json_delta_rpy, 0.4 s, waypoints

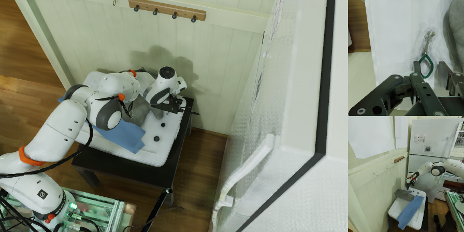R 302 647 156, 1 7 -100, -100 8 0, 30. Camera 534 -179 1757, -11 43 -90, 97 23 -1

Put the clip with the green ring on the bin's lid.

{"arm": {"position": {"x": -0.6, "y": -7.5, "z": 67.9}, "rotation": {"roll": -0.3, "pitch": -0.1, "yaw": 0.0}, "grip": 0.35}}
